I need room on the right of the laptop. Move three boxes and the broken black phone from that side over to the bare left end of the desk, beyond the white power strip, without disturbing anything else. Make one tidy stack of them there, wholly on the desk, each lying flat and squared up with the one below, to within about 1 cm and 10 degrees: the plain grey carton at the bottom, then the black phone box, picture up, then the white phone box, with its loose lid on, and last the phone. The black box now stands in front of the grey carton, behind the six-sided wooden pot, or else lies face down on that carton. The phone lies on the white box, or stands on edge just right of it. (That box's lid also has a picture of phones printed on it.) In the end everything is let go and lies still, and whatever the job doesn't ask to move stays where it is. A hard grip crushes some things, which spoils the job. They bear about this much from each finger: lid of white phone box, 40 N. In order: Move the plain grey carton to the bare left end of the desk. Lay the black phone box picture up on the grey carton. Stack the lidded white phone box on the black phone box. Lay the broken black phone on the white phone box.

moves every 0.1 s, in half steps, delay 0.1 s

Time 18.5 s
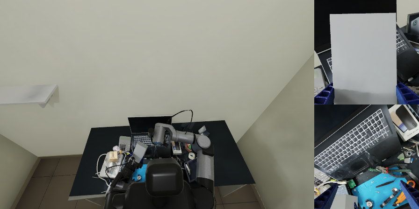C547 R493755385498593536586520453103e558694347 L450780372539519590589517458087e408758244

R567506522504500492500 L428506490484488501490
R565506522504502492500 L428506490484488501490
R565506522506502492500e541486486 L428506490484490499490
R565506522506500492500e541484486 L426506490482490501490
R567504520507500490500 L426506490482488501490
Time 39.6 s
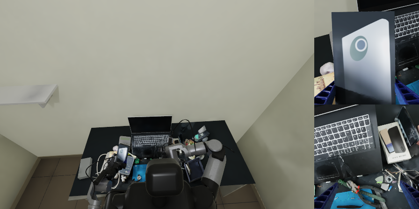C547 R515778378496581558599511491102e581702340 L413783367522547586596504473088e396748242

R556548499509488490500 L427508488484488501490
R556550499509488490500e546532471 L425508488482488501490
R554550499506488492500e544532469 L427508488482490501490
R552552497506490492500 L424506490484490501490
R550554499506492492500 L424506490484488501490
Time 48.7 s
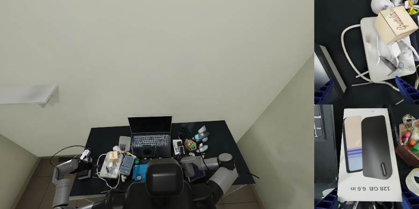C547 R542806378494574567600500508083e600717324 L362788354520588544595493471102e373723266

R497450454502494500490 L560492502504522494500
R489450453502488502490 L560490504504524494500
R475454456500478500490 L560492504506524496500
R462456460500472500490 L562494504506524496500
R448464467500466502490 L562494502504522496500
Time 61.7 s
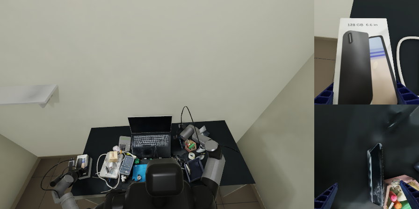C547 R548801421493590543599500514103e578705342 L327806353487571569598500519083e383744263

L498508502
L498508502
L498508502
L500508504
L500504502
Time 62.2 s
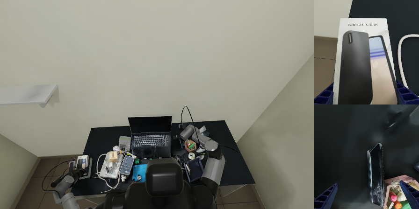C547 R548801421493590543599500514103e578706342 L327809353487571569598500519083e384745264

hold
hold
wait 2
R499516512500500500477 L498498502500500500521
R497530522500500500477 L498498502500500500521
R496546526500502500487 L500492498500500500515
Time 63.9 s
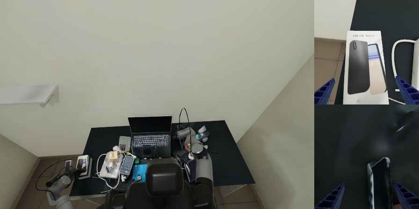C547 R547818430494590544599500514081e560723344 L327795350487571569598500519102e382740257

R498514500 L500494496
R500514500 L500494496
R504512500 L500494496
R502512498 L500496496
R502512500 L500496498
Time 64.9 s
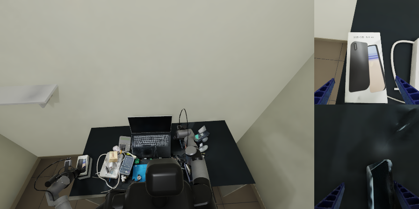C547 R547822431494590544599500514081e550729343 L327792350487571569598500519102e382739256

R500504498
hold
hold
hold
hold
R500498500500500500460
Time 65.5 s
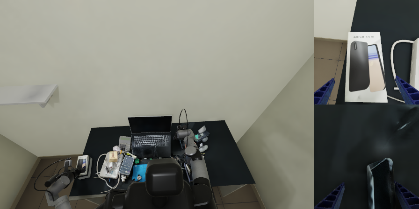C547 R547822430494590544599500514081e550729343 L327792350487571569598500519102e382739256

R500496500500500500460
R500492500500500500460
R500490502500500500460
R500490502502500500464
R500494500502500500481e546484505
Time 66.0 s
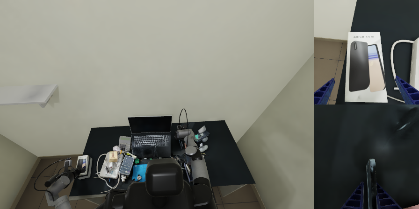C547 R547821430493590543599501514007e551728343 L327792350487571569598500519102e382739256

R500496500502498498494e538486502
R498498498500496498494
R498496502500500500494
R502496502
R500496502
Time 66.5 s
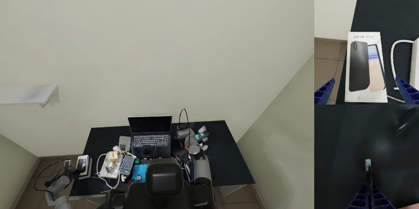C547 R547821430494590544599500514007e556726344 L327792350487571569598500519102e382739256

hold
hold
hold
hold
R502480498 L518496501500502496481
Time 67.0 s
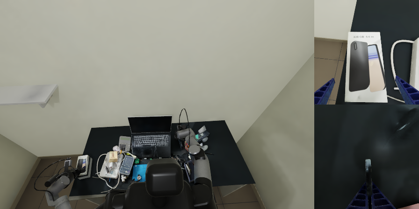C547 R546820430494590544599500514007e559724344 L327792350487571569598500519102e382739255

R502458496 L538492500500502492481
R497442486 L554488501501504490489
R490442471 L562488502501504488500
R492446457 L564486504501504488500
R491450451 L566486502499504488500
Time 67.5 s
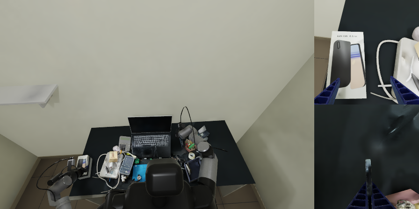C547 R548808427494589544599500512007e570713344 L338790350494572570598491517084e383739252

R491454445 L566486502499504488500
R491456443 L566488502501506488500
R493456442 L566490502501506486500
R493456442e546468473 L566492502501504486500
R485458443e542474472 L566492502501504486500
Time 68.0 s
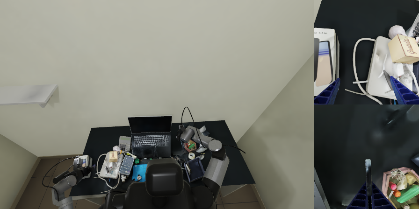C547 R547796414494590544599500513007e583699339 L355786350505572569597480514084e385739248

R475460442500498504494 L566494502501504486500
R461466446500498508494 L566494502501504488500
R455468451499500510494 L568496502499506486500
R445474455499500512494 L570496502499506486500
R442478461499502512494 L568496502501504486500
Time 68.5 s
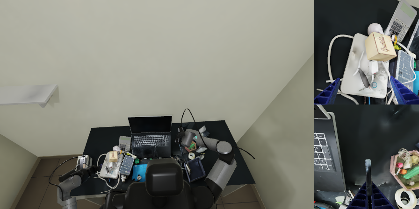C547 R540787401490589544599505512007e590694334 L372784351516571569594468511084e387741246

R438484462499502512494 L570496500501504486500
R434486466501502514494 L568496500499504486500
R430490468499502514494 L568496502499506486500
R430494470499502514494 L568496502501506486500
R429496474499502514494e491524510 L570496504501504486500
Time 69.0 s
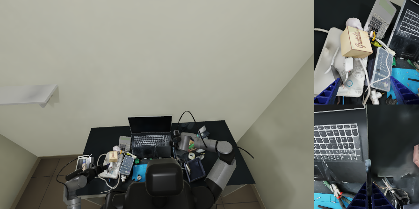C547 R523784392480587544598518508007e589694335 L390783351529568568589455507084e390743245

R429496474499502516494e491528510 L570496504501504486500
R429498474499502516494 L568496504501506488500
R429500474499502516494 L568494504501506486500
R427502476499502516494 L570494504501504486500
R429502476499502516494 L570496502501504486500
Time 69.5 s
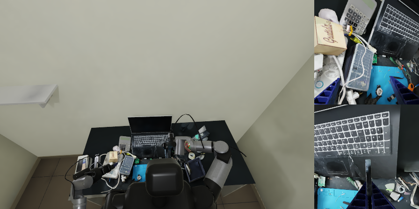C547 R506784387470584545595531504007e585699338 L407782352539564566583444505084e393747245

R429500476499502516494 L570494504501506486500
R429500476499504516494 L568494504501504486500
R427500476499504514494e475542513 L570494504501504486500
R429502476499502514494e473548510 L568494504501504486500
R429500476499502516494 L568492506503504486500
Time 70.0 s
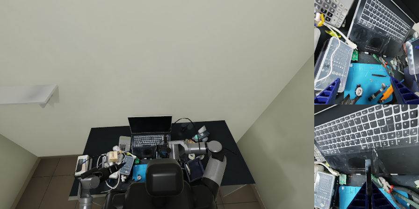C547 R490784382462580546591542502007e579706341 L422781352548559565576435502084e396750245

R431500478499504516494 L568492506503504486500
R429500476499504516494 L570494504501504486500
R433500478499504516494 L566494504501504488500
R459500488499502510494 L542494502500504492500
R467500488500502508494 L536494504502504492500
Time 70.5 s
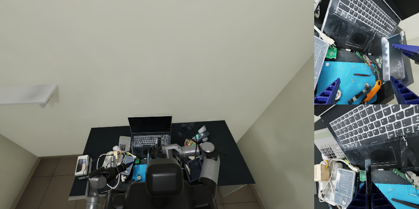C547 R473784377453574547584554499007e572715343 L438779352556553563569427500084e400754246

R463500490500502508494 L538496504500502492500
R461500486498500508494 L538496504500502492500
R470498492500502506494e486530497 L530494504502502494500
R476498493500502506494e488530495 L524496503502502494500
R479500491498502506494 L520498503
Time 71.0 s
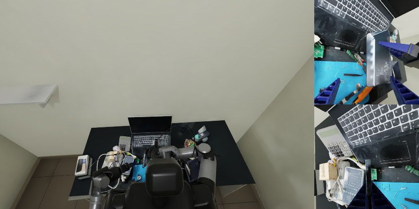C547 R465784375449572548581559497007e567720343 L446779353561549562564423498084e402756248

R484500495 L516498503
R486498495500500504494 L514496503500500496500
R488498497 L514496503
R488498497 L512498503
R486498495500502504494 L512498503
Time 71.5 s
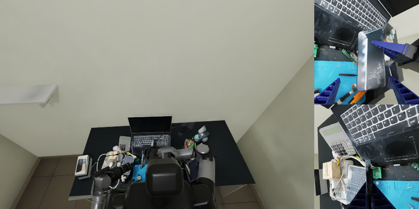C547 R462784374448571548579561497007e565722343 L449779353562548562562422498084e403757248

R486498497 L512496503502500498500
R490500495 L510496503
R496498498 L506498502
L502498502
hold
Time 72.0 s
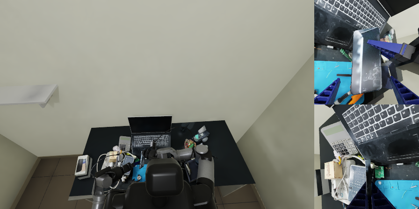C547 R461784374448570548579562496007e564723343 L450778353562548562562422498084e404758248

hold
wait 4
L513508511500502498494
L525516519502502498494
L529520524
L527520522500502500500
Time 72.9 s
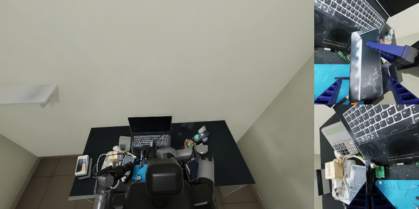C547 R461784373447570548578562496007e564723343 L454781356563546562562421496079e406760251

L523516517
L519512515502502500500
L515510511
L512510509
L508508506
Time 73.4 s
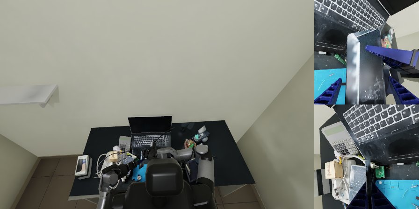C547 R461784373447570548578562496007e564723343 L459784360564546562562421494079e408763255

L508506506
L506506506
L506506506
L506506506
L506504504
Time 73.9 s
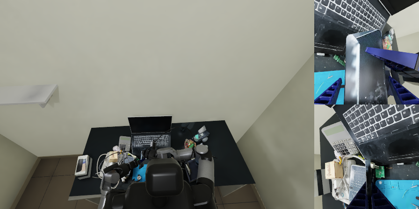C547 R461784373447570548578562496007e564723343 L460785361564546562562421494079e409764256

L502502502
hold
hold
hold
L500502500500500498474
L500502500500500498474
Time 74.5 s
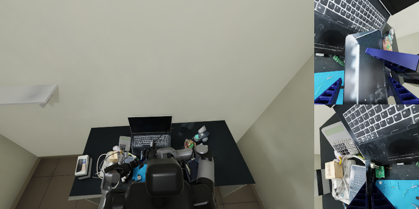C547 R461784373447570548578562496007e564723343 L461785362564546562561421494073e409764257

L500502500500500500485
L500500498500500500488
L500500498500500500488
L500500500500500500488
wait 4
R500500500500500500520
R500500500500500500520
R500500500500500500515
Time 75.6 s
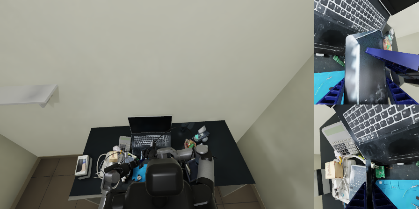C547 R460784373447570548578562496024e564723343 L461785362564546562561421494066e409764256

hold
hold
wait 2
R504496498
R506492494
R519476487
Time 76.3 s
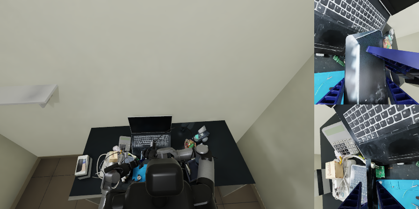C547 R461783373447570549578562496026e565723343 L461785362564546562561421494066e409764257

R529462480
R533454478 L492500500
R531454476 L484500499500500502490
R529460478 L458502498500498508490
R525466481 L438502496499496512490
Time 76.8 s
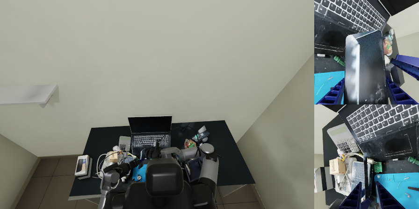C547 R469773368447570549578562496026e572717343 L458785362563547562563422494066e407763256

R515482489e516498495 L428502498499496514490
R504492496e506506496 L428500498497496514490
R500502496 L426502498497496514490
R500502496 L426502498499496514490
R500502496 L424504496499496516490
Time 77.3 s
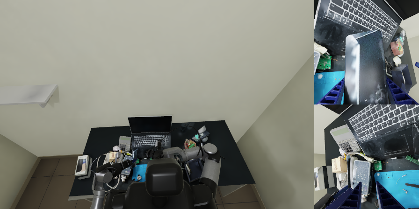C547 R471770367447570549578562496026e574716342 L440785361555554563572430497066e400758255

L426502496497494514490
L426502498497494514490
L426502498499496514490
L426500496499496514490
L424502496497496514490
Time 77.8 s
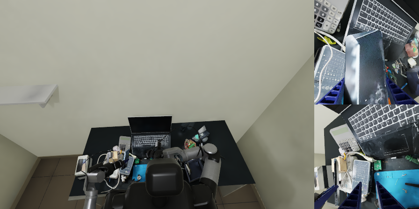C547 R471770367447570549578562496026e574716342 L422785361546561564580440500066e395753254

L424500498497496514490
L424500498497494514490
L426500496499494514490
L426502496499496514490
L426502496497496514490
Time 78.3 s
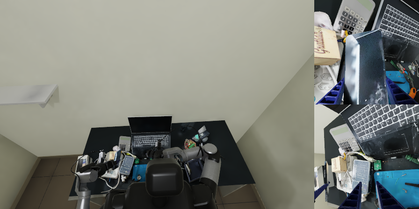C547 R471770367447570549578562496026e574716342 L404785360536567565586450504066e390748253

L426500496497496514490
L426500496499496514490
L424500496499494514490
L426500496497494514490
L424500498497496514490
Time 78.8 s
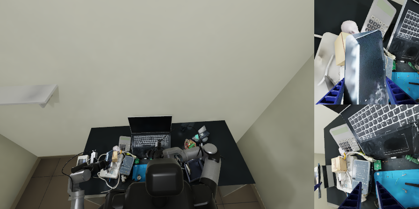C547 R471770367447570549578562496026e574716342 L386785359525572565592461508066e386744254

L424498498499496514490
L424498498499494514490
L424498498499496514490
L424496500499496514490
L426496500499494514490
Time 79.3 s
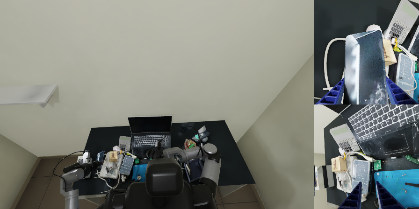C547 R471770367447570549578562496026e574716342 L368785358515575565595472511066e383740256

L426496500499494514490
L424496498499496514490
L424494500499496514490
L424496500499494514490
L424496500499494514490
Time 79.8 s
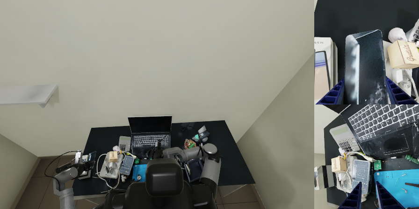C547 R471770367447570549578562496026e574716342 L352785358505577564598483514066e380737259

L424498498499496514490
L424500498499496514490
L426508498499494514490
L428512498499494514490
L442528497499496512490
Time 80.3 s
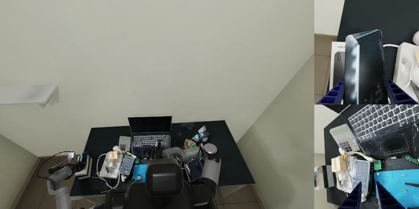C547 R471770367447570549578562496026e574716342 L334786357493577563598495518066e378735263

L456536497500498508490
L474532498
L486526499
L494526502
L498528500
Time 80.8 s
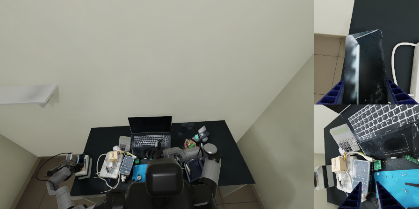C547 R471770367447570549578562496026e574716342 L326795357489577563598499518066e378736267

L498520500
L498516500
L496512500
L496510500
L496510498
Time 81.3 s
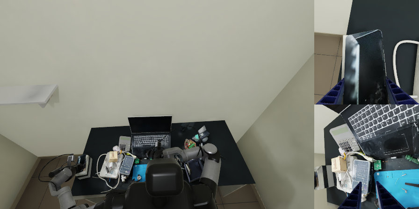C547 R471770367447570549578562496026e574716342 L326799357489577563598499519066e379738268

L498510498
L496510500
L496508500
L496504500
hold
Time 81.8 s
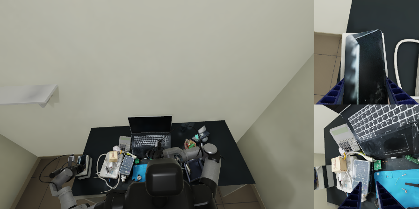C547 R471770367447570549578562496026e574716342 L326801357489577563598499519066e380739268

hold
hold
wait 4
L500498500500500502517
L500498500500500502517
L500500498500500500512
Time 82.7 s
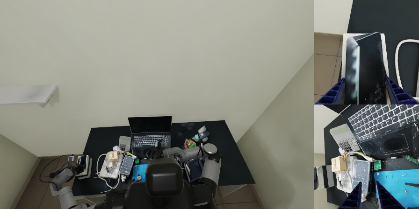C547 R471770367447570549578562496026e574716342 L326800357488576563598500519074e380739268

L500504496
hold
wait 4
L500480494
L503462488
L503444484
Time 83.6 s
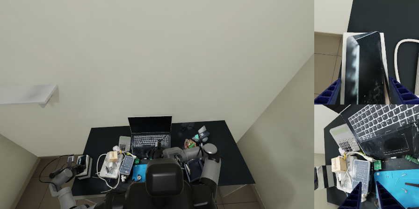C547 R471770367447570549578562496026e574716342 L326797356488577563598499519081e379738266

L503438482
L501434482
L503434480
L503442482
L503448486
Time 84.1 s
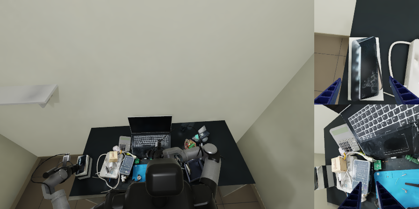C547 R471770367447570549578562496026e574716342 L327783351488577563598499519081e378733260

L500472492
L500490498
hold
hold
hold
R500500500500500500540 L500500500500500500522
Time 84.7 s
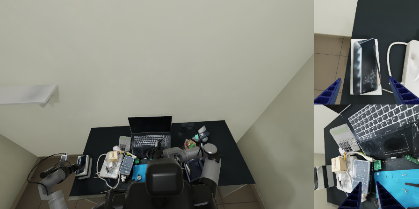C547 R471770367447570549578562496026e574716342 L327778350488576563598500519081e377730258

R500500500500500500540 L500500500500500500522
R500500500500500500540 L500500500500500500513
R500500500500500500540
R500500500500500500532
R500500500500500500517
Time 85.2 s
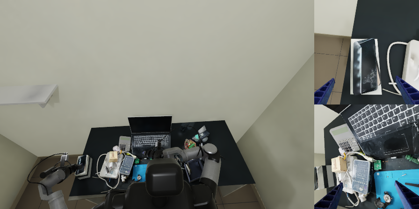C547 R471770367447570549578562496099e574716342 L327778350488577563598500519102e377730258

hold
hold
hold
hold
hold
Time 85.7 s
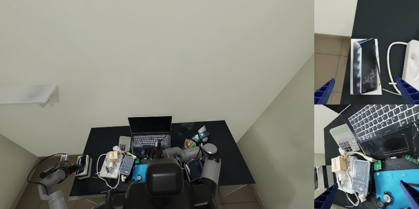C547 R471770367447570549578562496103e574716342 L327778350488577563598500519102e377730258

hold
hold
hold
hold
hold
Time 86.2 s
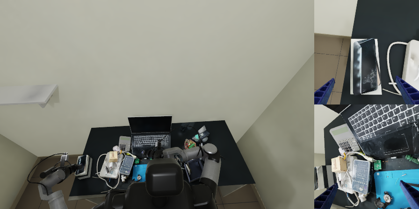C547 R471770367447570549578562496103e574716342 L327778350488577563598500519102e377730258

hold
hold
hold
hold
hold
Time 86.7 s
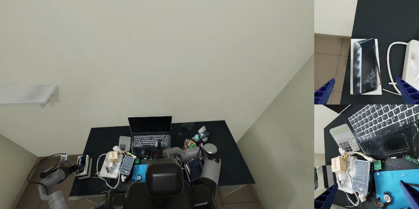C547 R471770367447570549578562496103e574716342 L327778350488577563598500519102e377730258

done
